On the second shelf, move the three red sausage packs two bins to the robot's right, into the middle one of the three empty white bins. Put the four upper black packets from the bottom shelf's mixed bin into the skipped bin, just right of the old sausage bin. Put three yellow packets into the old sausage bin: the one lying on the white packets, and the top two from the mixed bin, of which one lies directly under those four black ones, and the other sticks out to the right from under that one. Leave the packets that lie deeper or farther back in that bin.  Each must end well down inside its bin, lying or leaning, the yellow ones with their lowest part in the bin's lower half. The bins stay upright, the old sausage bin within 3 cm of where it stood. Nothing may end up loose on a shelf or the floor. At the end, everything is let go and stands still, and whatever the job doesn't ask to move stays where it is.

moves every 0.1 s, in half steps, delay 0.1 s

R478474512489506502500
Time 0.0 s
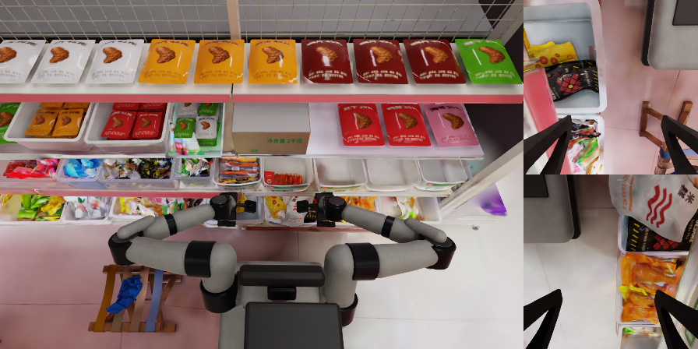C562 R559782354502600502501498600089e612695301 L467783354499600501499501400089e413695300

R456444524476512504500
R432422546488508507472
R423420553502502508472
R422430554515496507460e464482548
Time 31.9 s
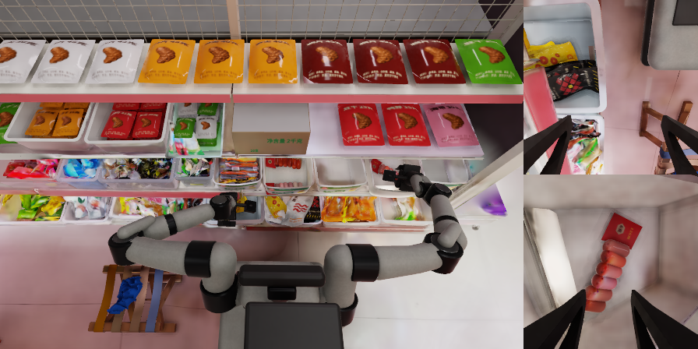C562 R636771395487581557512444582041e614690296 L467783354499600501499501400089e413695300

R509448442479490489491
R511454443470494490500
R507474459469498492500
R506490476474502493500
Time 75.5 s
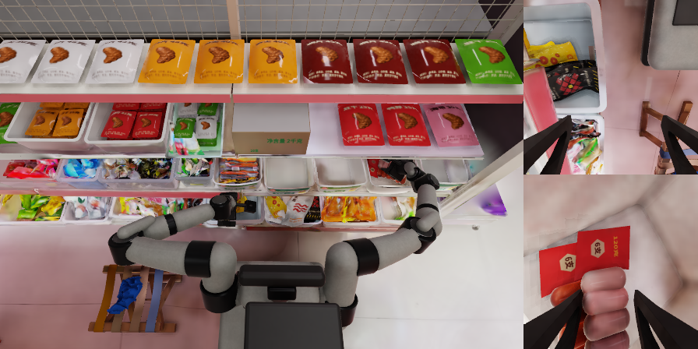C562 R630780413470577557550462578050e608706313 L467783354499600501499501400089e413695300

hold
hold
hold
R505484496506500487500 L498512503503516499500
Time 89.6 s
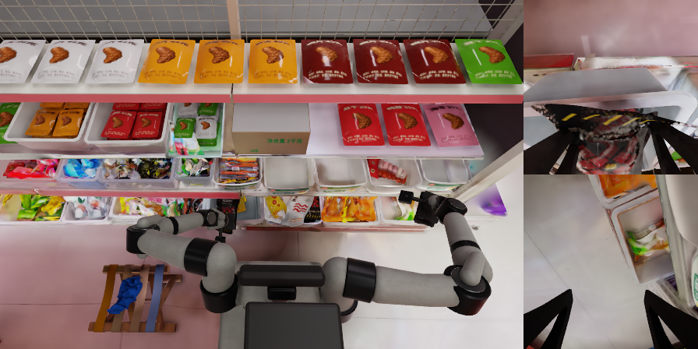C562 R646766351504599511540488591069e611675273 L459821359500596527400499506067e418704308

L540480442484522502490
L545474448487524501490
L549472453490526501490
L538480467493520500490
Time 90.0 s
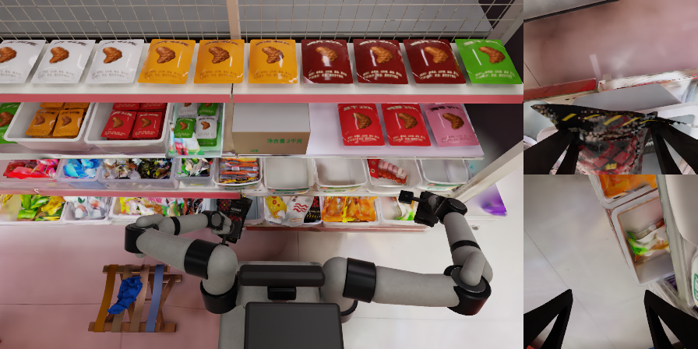C562 R646766351504599511540488591069e611675273 L466817348502599517402499521067e418701308

L537478472496520499490
L537474472497522501490
L544472469496522499490
L526486486498512499490
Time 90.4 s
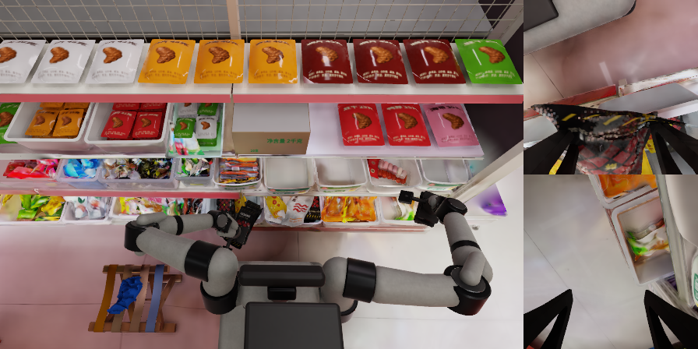C562 R646766351504599511540488591069e611675273 L474812342504599512406500535067e419698309

L534478477500520500490
L551464459497532501490
L545470467498524499490
L518488495501508498490
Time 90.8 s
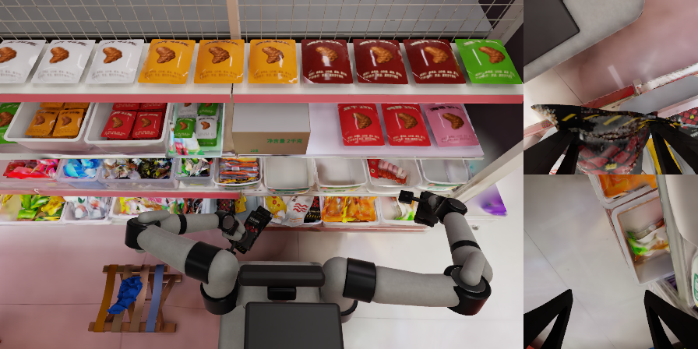C562 R646766351504599511540488591069e611675273 L482806336506599509412501548066e420697310

L495502504
L496504502
L496504502
L496502502
hold
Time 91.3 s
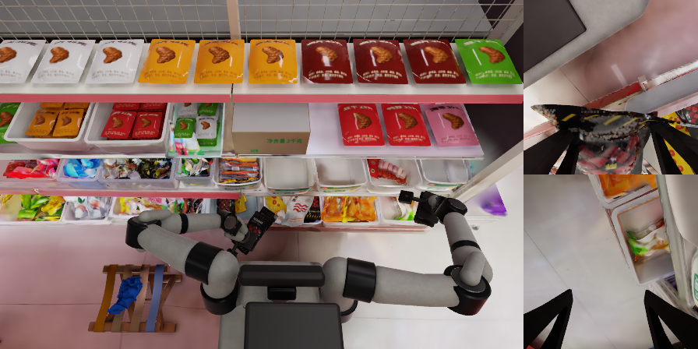C562 R646766351504599511540488591069e611675273 L483806335507599510414501550066e421696311

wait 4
L544474495500510500490
L589446491498520499490
L623422487501528496490
L626414489504530493490
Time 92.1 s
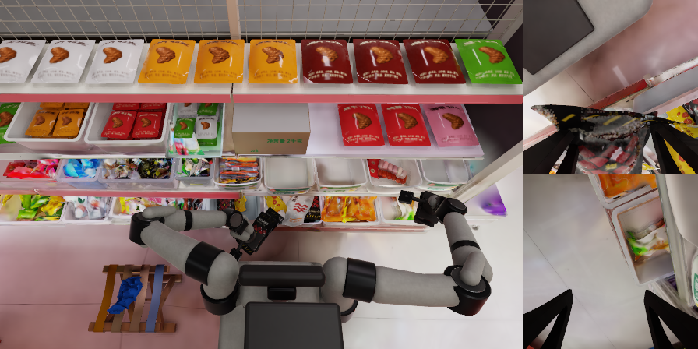C562 R646766351504599511540488591069e611675273 L492800334506599508417501556066e424695314

L615418491508528495490
L614416500510526495490
L614414515514522493490
L612416523518516490490
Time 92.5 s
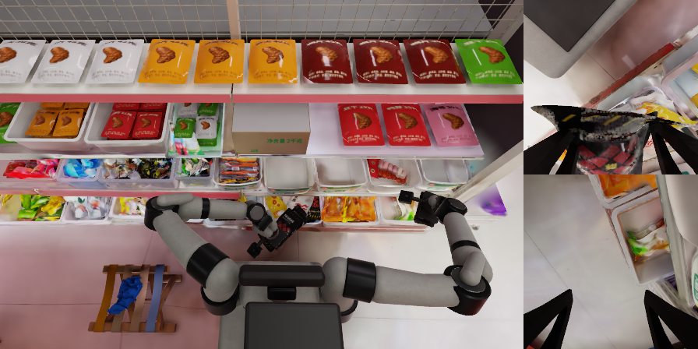C562 R646766351504599511540488591069e611675273 L514785334511599512427500569066e433692323

L609420530519510489490
L609422538519504486490
L610424547517496485490
L607428555516488486490
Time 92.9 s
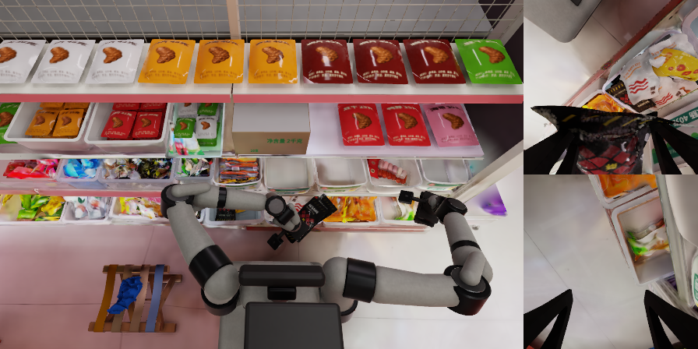C562 R646766351504599511540488591069e611675273 L534770341519595523431496572066e444689330

L602440564511480486490
L596450572505474484490
L576472578500466488490
L562484576497462491490
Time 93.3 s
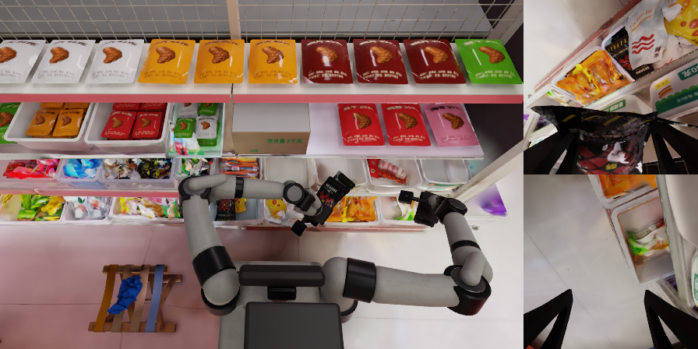C562 R646766351504599511540488591069e611675273 L552759355522592533420498560066e456688335

L551500569495462492490
L547504571495462492490
L548504569501464496490
L550500570505464496490
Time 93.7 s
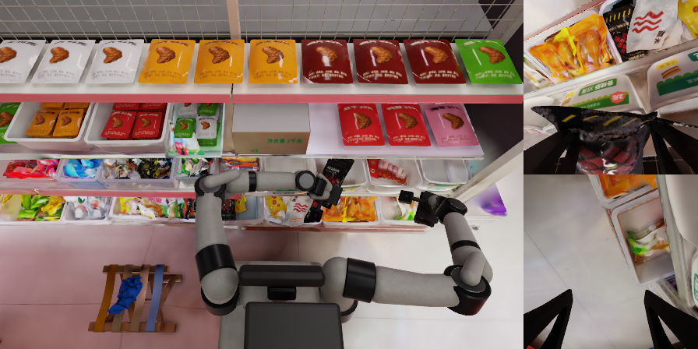C562 R646766351504599511540488591069e611675273 L560760371516591537407502536066e466692339

L553498561509468497490
L550496559514472497490
L541502555517478496490
L531506551517482496490
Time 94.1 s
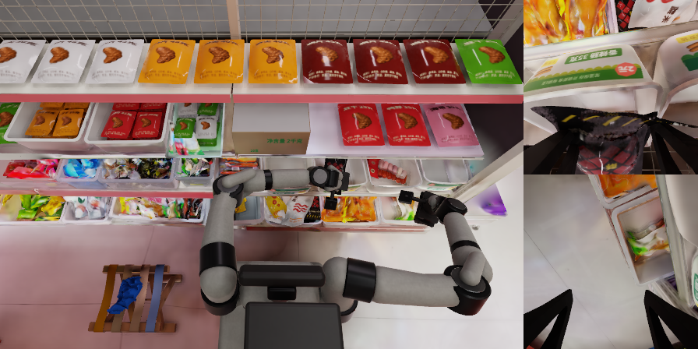C562 R646766351504599511540488591069e611675273 L568761385508588547401501515066e478696340

L521516549517486496490
L514520548517488496490
L511522545517490496490
L510522543514492497490
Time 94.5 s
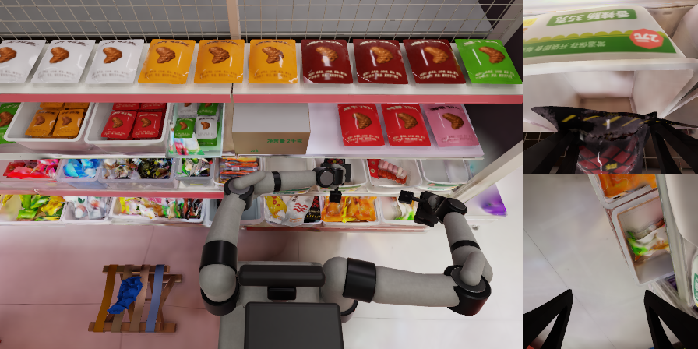C562 R646766351504599511540488591069e611675273 L570764397502581559400500504066e485699340

L513526535509496494490
L515530529504498493490
L519538508492500490490
L523544491480502487490
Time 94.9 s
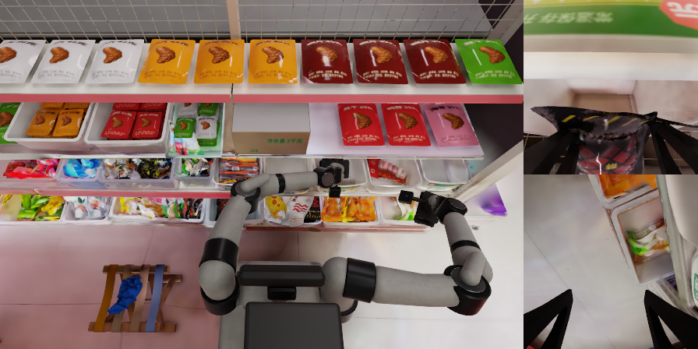C562 R646766351504599511540488591069e611675273 L571769404502578563400502500066e489703339

L522544481474502488490
L518540483476500489490
L511540486480500494490
L510538488484500495490
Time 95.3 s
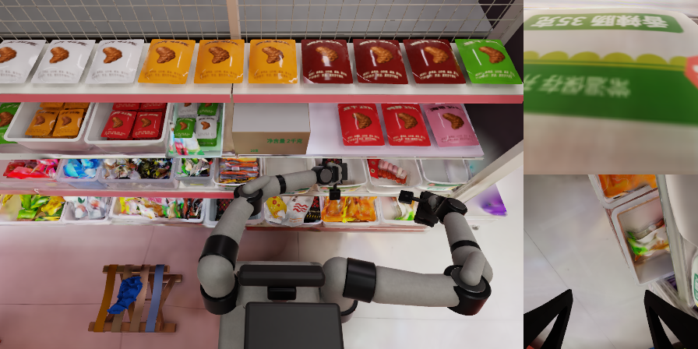C562 R646766351504599511540488591069e611675273 L572779403506586551400507500066e491708339

L511522490491500496490
L513504492495500497490
L513494494
L512492496
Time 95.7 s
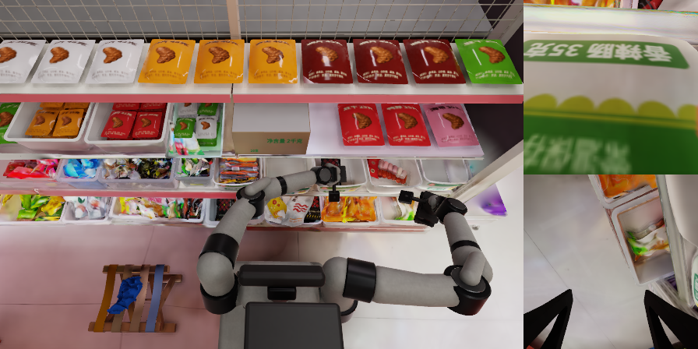C562 R646766351504599511540488591069e611675273 L572784402506588547400508499066e492710339

L509494497
L508494498
L505496496
hold
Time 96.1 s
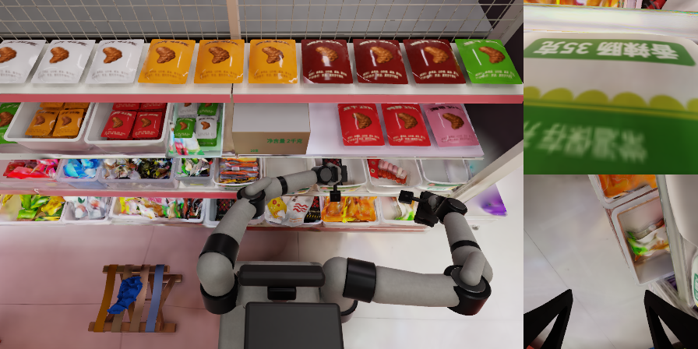C562 R646766351504599511540488591069e611675273 L573783401507588546400509499066e493710339

hold
hold
L506500502500500500514
L511500502
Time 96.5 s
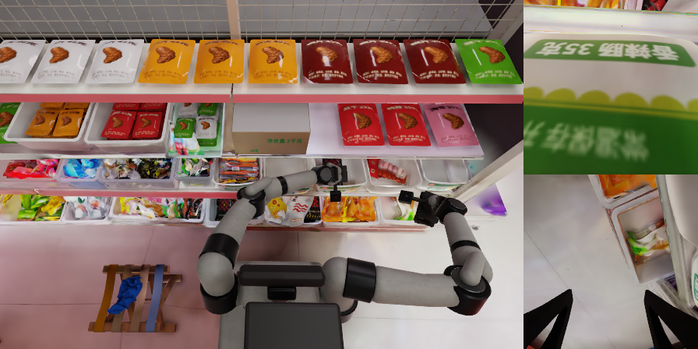C562 R646766351504599511540488591069e611675273 L573783401507588546400509498066e493710339

L511500498498502499514
L505502496
hold
hold
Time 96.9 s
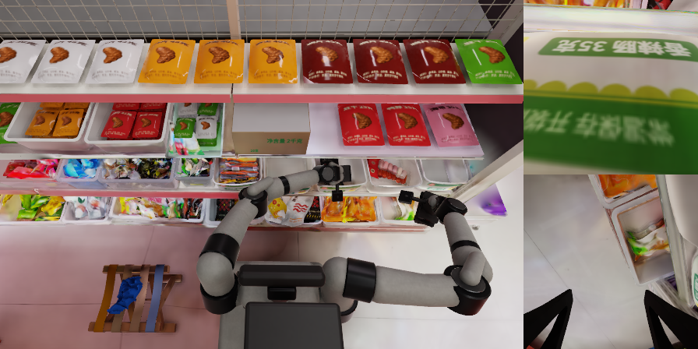C562 R646766351504599511540488591069e611675273 L575782401508589546400509499079e494710339

hold
L501478503511502502500
L503452507520506506500
L503436502523510505500
L503432492520510506500
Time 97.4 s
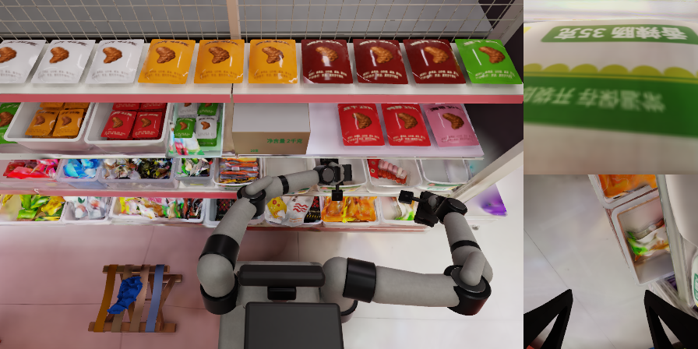C562 R646766351504599511540488591069e611675273 L576777402509585551400509503079e492708339

L490446475511510505500
L483454463501512503500
L475462450493516500500
L468464446490518501500
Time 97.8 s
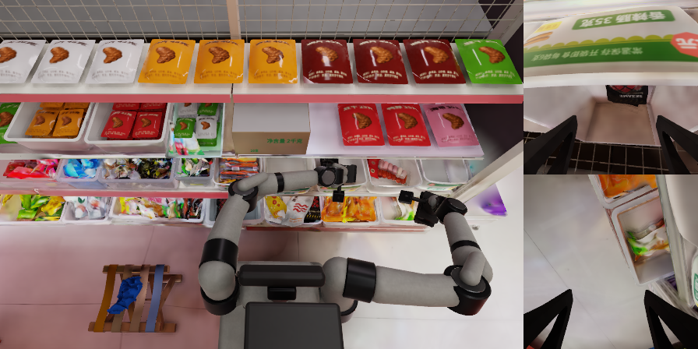C562 R646766351504599511540488591069e611675273 L576766395514583555401508513079e485701340

L463464440489518502500
L457462438491520503500
L440470435490522508500
L425476435491520511500
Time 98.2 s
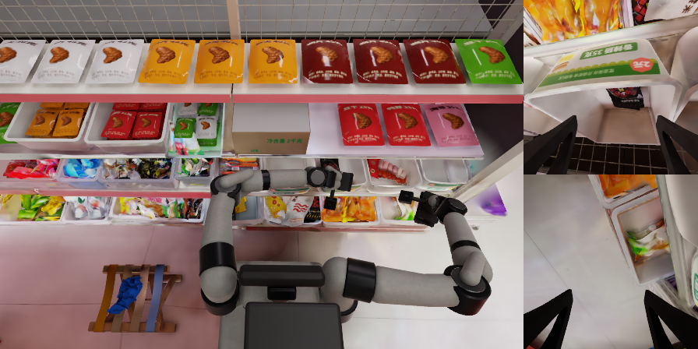C562 R646766351504599511540488591069e611675273 L569759382520587545404508527079e473695340

L407496437490516512500
L396514437487514513500
L381542442480508516507
L377552447479504515507
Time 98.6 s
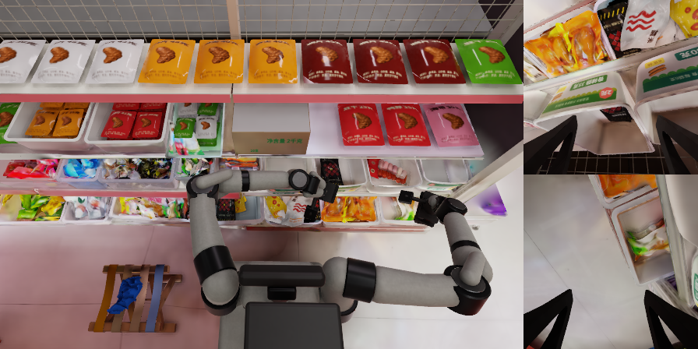C562 R646766351504599511540488591069e611675273 L552759369518592535407503537080e458689336

L377560451478498512506
L376566453476494511500
L372570462475488510500
L370574466476484508500
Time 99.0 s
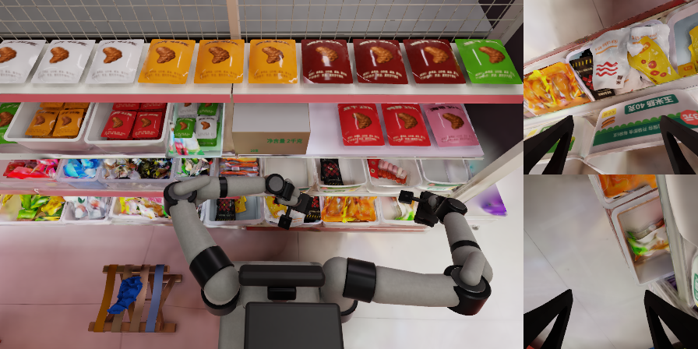C562 R646766351504599511540488591069e611675273 L528770361509597522407501536086e444688330

L370576473480480509500
L371578478483478508500
L370578487488476507500
L368578493492476509500
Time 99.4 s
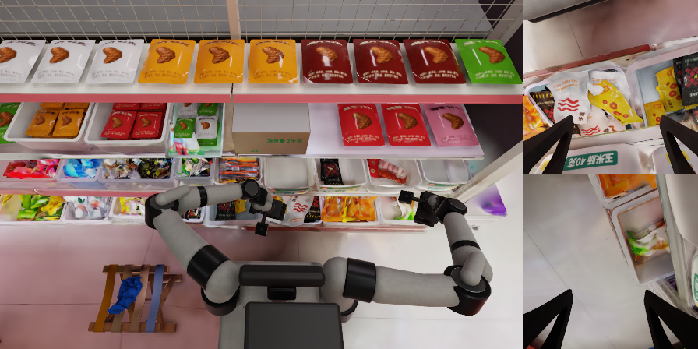C562 R646766351504599511540488591069e611675273 L503784357503599510403501523086e432690322

L367578502495474508500
L376576508498474506500
L380576515505476503500
L384576520509478504500
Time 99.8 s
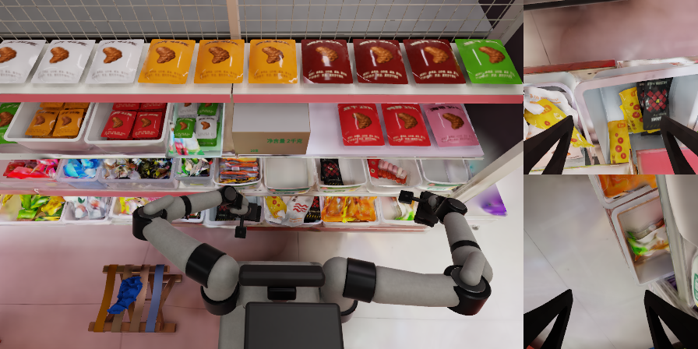C562 R646766351504599511540488591069e611675273 L479799359497600509400497507086e425693316

L397572533515484503500
L410568544519488500500
L432562554522496495500
L448556562526500493500
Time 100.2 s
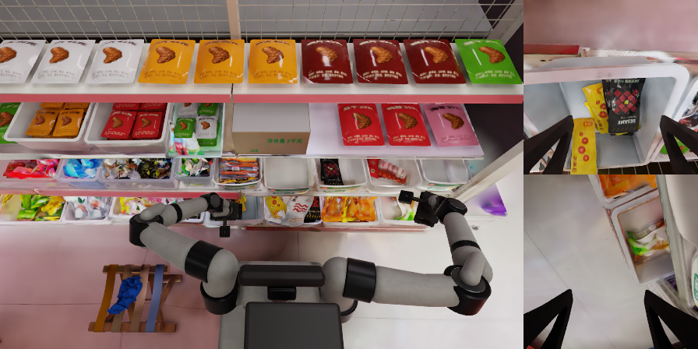C562 R646766351504599511540488591069e611675273 L461810366495598518400496498086e421698313

L476530541518500495500
L498512511
L508502498
L509500501
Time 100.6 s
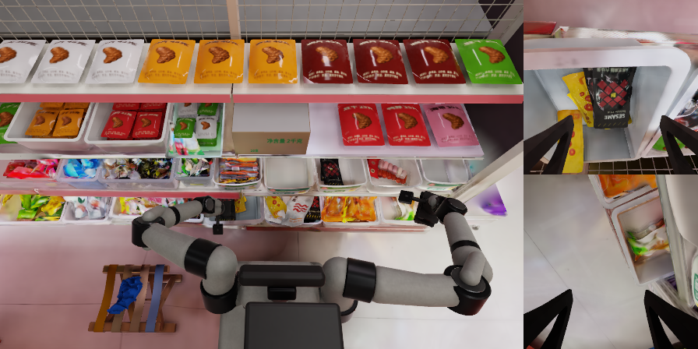C562 R646766351504599511540488591069e611675273 L452817373497596529400497497086e421703313

L509500501
L506500502
L504500498
hold
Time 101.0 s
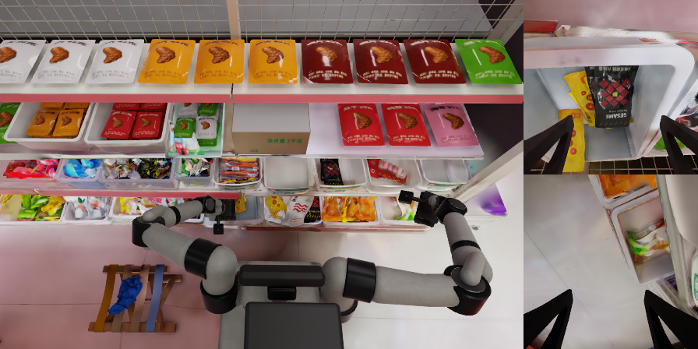C562 R646766351504599511540488591069e611675273 L453817374497595530400498498086e421703313

hold
hold
hold
L501528503500500507500
L503554507499498516500
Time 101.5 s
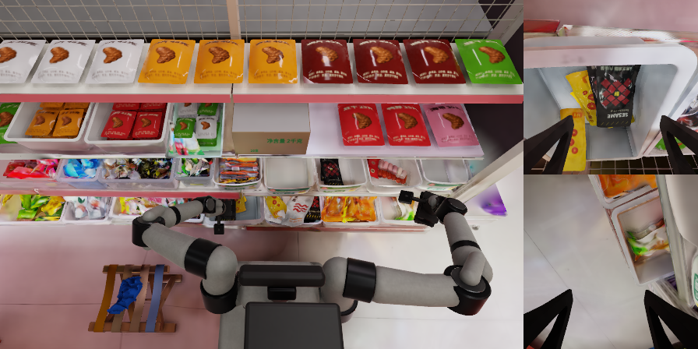C562 R646766351504599511540488591069e611675273 L454818374498595530400498498086e422704314

L501570513499496516500
L497566522501496513500
L490560527502496511500
L493560522502496511500
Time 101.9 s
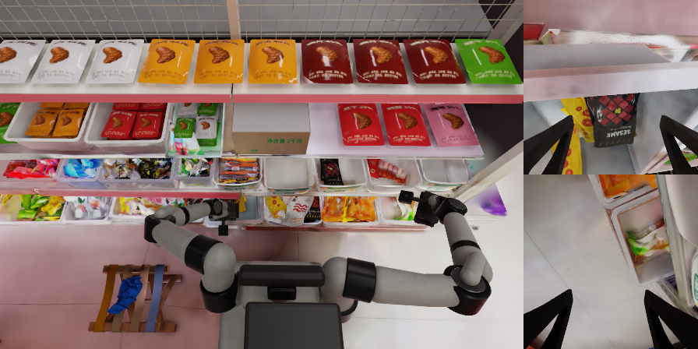C562 R646766351504599511540488591069e611675273 L454830376489595530401490496086e426713319

L497558515501498510500
L498558513499498509500
L499552509496500507500
L499548504494500506500
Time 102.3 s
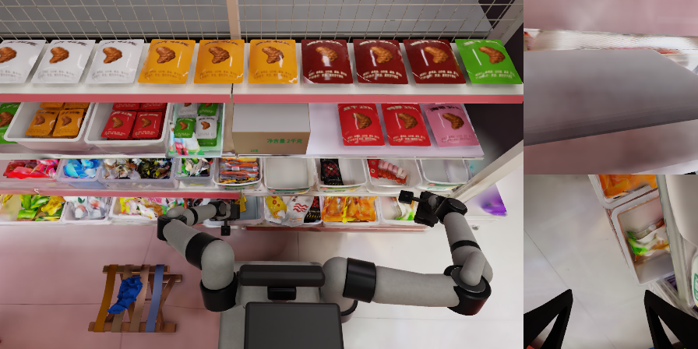C562 R646766351504599511540488591069e611675273 L454841380483594530401485494086e431722322

L500530500495502504500
L505518496494504494500
L504512498493504486500
L503506499499502480489
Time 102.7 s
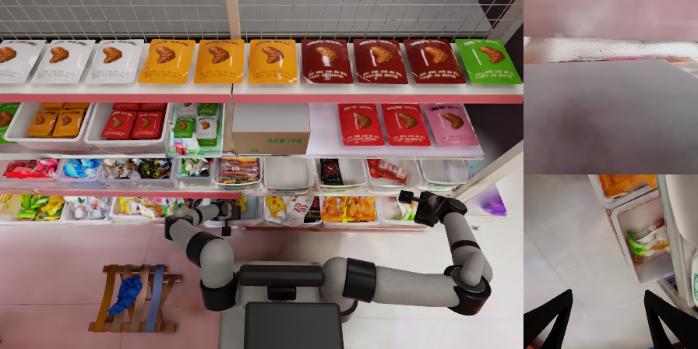C562 R646766351504599511540488591069e611675273 L454846380483595528401484495087e435727324

L507500500503500478489
L505500496503500485493
L505502496
L505504496501500498460
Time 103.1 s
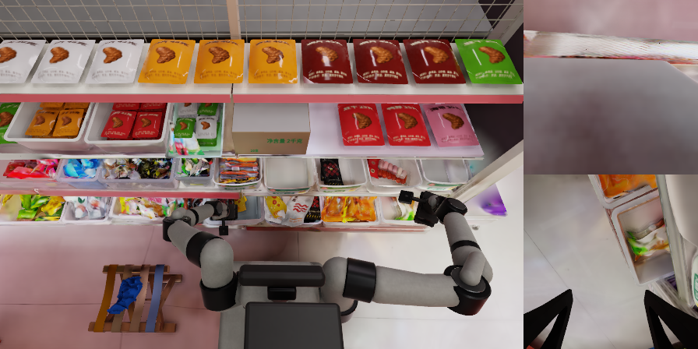C562 R646766351504599511540488591069e611675273 L453846381494596528400496495080e433727323

L505504496498500499460
L503504495498500499460
L503504495498500499460
L503506492498500499460
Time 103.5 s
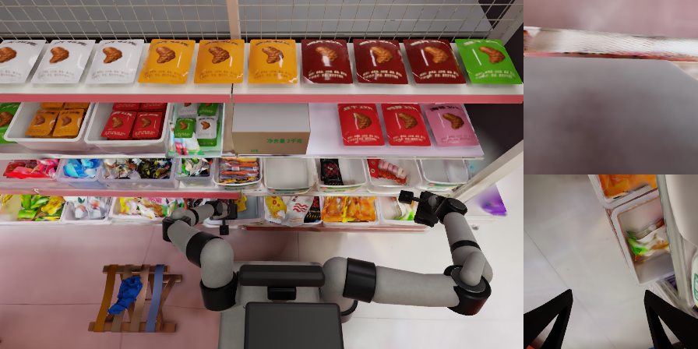C562 R646766351504599511540488591069e611675273 L454845382495596529400496495070e433727323

L500508488497500501460
L496514481496500502460
L498514482496500502460
L496514481494500501460
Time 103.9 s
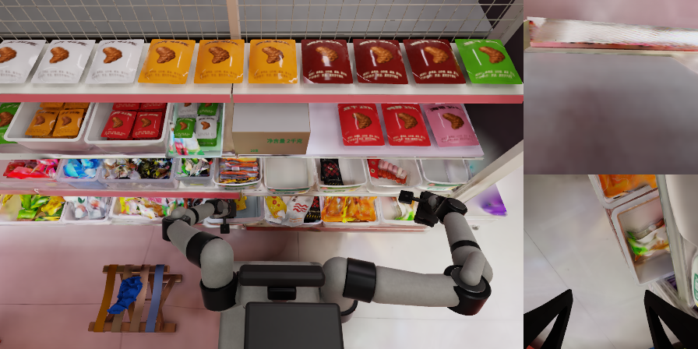C562 R646766351504599511540488591069e611675273 L455844383496595530400497496054e433726323

L496514481496500499460
L496514481497500501460
L495514482496500502460
L495504482
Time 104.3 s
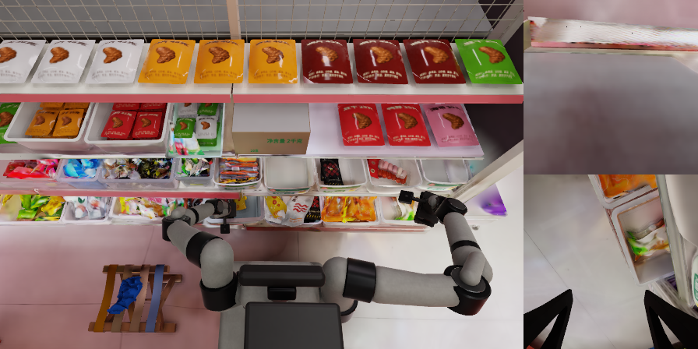C562 R646766351504599511540488591069e611675273 L455844383496595530400497496053e433726323

L498492482
L498480484
L499474487496500502460
L495484490496500502462
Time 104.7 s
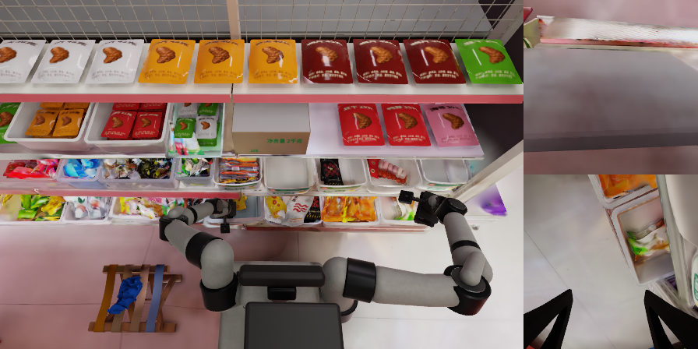C562 R646766351504599511540488591069e611675273 L456841383497595530400498496039e432724323

L488496492498500503480
L488500497
L492500497
L493500496
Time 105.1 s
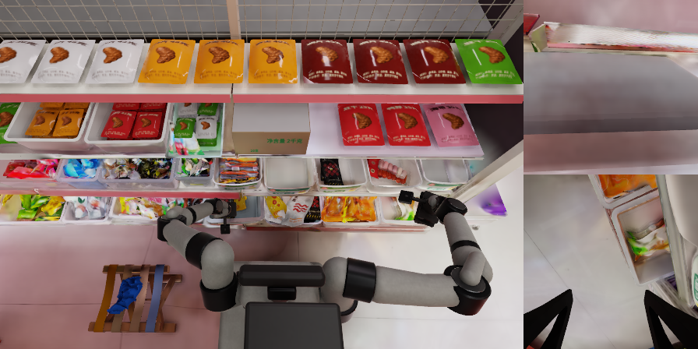C562 R646766351504599511540488591069e611675273 L456840381497596529400498495000e431722322

L493500496
L494500498
hold
hold
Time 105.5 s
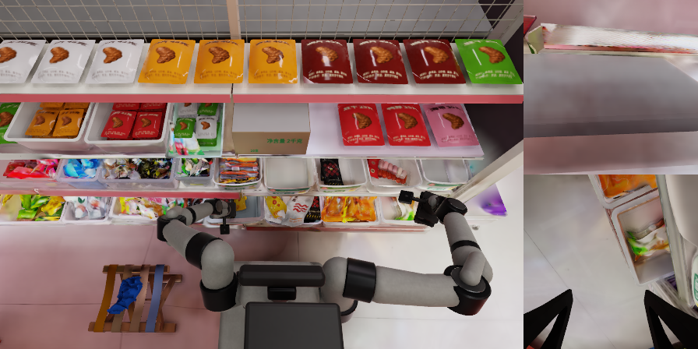C562 R646766351504599511540488591069e611675273 L455840381496596529400497495000e430721322

hold
L498478496508506503500
L499454494517510506500
L496440495518508505514
L493438496515504503514
L490438493507500500526
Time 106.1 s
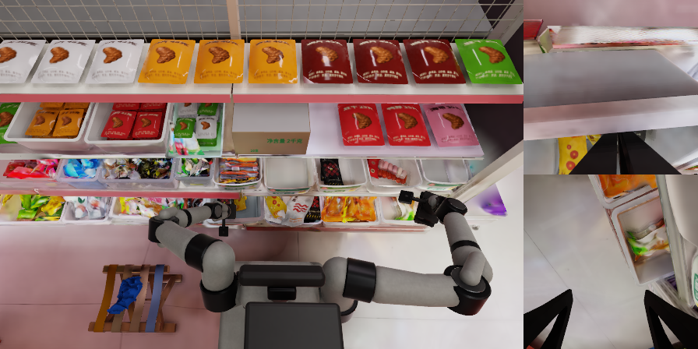C562 R646766351504599511540488591069e611675273 L456834378496594535400495501001e427716319

L490440486502498497516
L489438483493494493540
L489436476485494490540
L493458488490496493540
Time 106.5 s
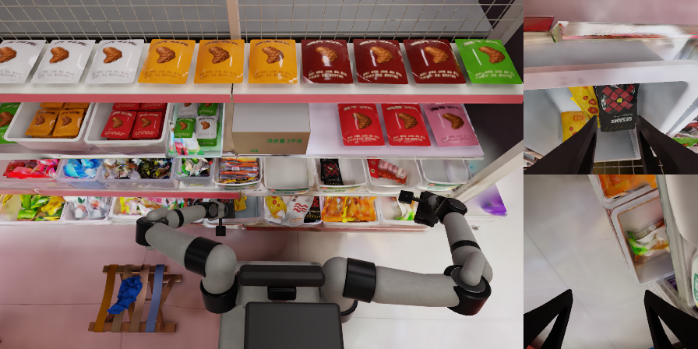C562 R646766351504599511540488591069e611675273 L455822375497593536400497500039e422707315

L499482502498498496532
L505498503499500497520
L506502499499500497508
L507500500
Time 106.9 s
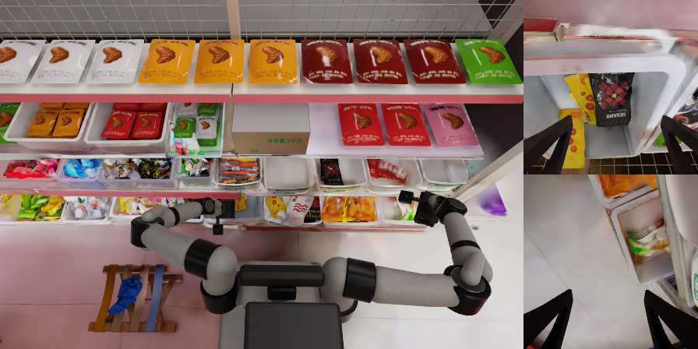C562 R646766351504599511540488591069e611675273 L453816373497595532400498498089e421702313

L506500502
L506500502
L503500502
L502500504
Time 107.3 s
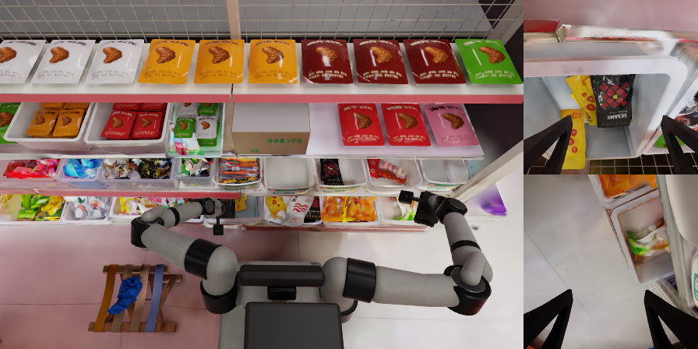C562 R646766351504599511540488591069e611675273 L453817373498595531400499498089e421702313

L502498504
hold
hold
hold
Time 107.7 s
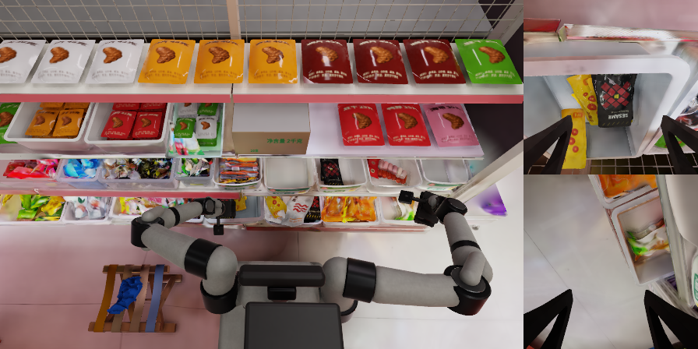C562 R646766351504599511540488591069e611675273 L454817373499595531400499498089e421703313

L499526509504496505500
L501554517506492509500
L503574521505494510500
L500574522503498509500
L500568529502500508500
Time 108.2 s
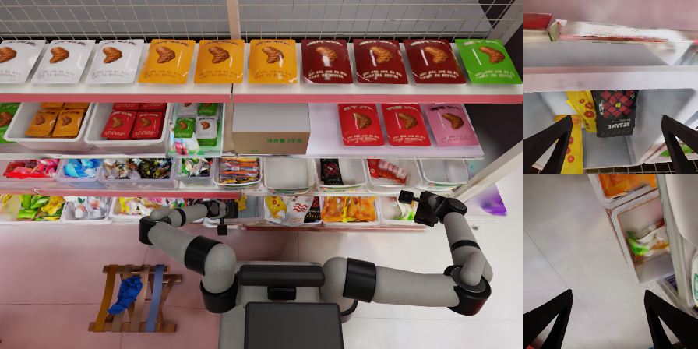C562 R646766351504599511540488591069e611675273 L455826377494594534400496495089e424710317

L501564527500500507500
L503540514
L505538503
L497538505498502503500
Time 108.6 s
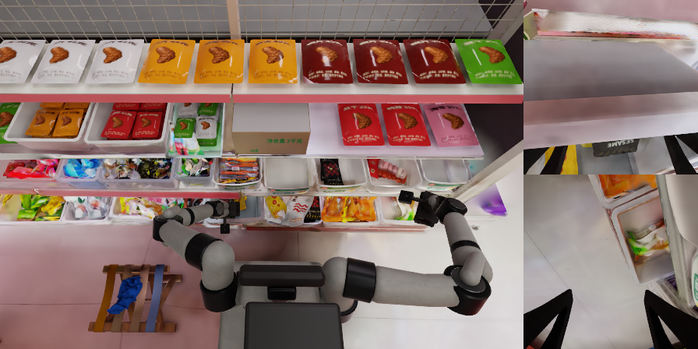C562 R646766351504599511540488591069e611675273 L455836382490593535401492494089e429720321

L498536503
L503530499
L501526503
L498524503
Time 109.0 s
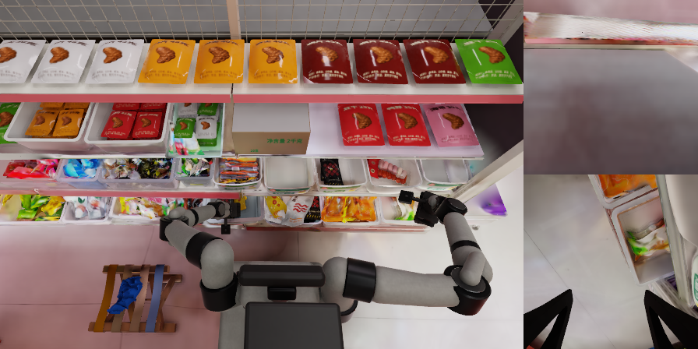C562 R646766351504599511540488591069e611675273 L455842383490593535401491494089e432724322

L500518500
L501516498498500499500
L500514500
L500516500498502496500
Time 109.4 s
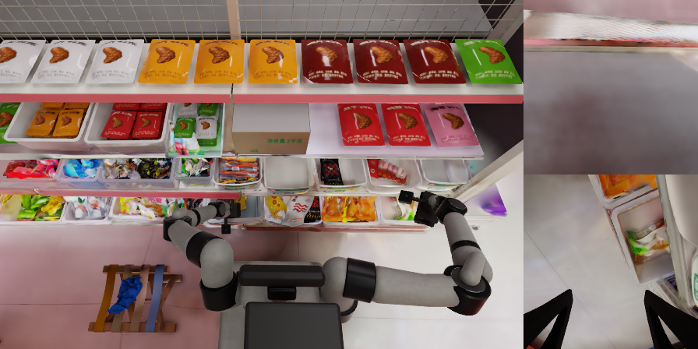C562 R646766351504599511540488591069e611675273 L454845384490593535401491494089e434727323

L502516494
L505518492498502492493
L508520488499502487493
L509520487498502492495
